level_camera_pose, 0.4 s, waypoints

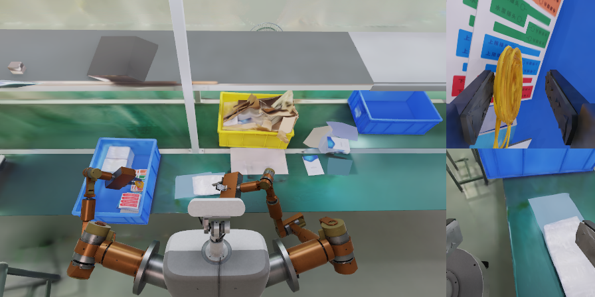R -25 1128 482, -79 60 12, 15 0 99, 73. L -467 1305 619, 60 78 20, 73 -63 25, 32. Camera 1380, 2 84 55, 100 -2 0
R494782370421560512515500599073 L383826405560578520573437525032

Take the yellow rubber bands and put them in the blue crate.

R494782370421560512515500599072 L375822404553583518578444527032
